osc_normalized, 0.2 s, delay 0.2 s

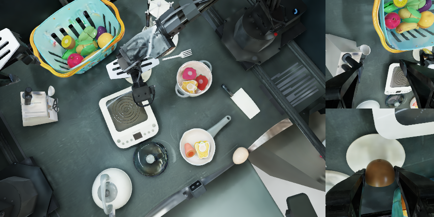R 137 -62 38, 21 -4 -98, 30 95 2, 41. L 219 181 220, 13 -19 -97, -2 -98 19, 60. Camera -123 13 716, 13 -10 -99, -58 -81 1

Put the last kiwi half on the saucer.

[0.000, -0.001, 0.001, 0.004, -0.005, -0.001, -0.86, 0.000, 0.000, 0.000, 0.000, 0.000, 0.000, -0.99]
